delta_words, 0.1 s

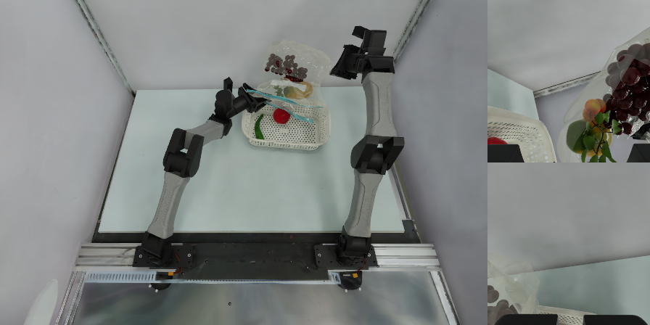R 296 688 763, -28 55 79, 91 41 3, 0. L 74 790 740, 83 -7 55, 11 -95 -28, 29. Camera 955, -3 87 50, 100 3 0

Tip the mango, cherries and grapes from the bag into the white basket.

R right 8 down 2 away 4 tipaway 1 tipright 1 L right 9 away 13 tipaway 5 ccw 3 close 29
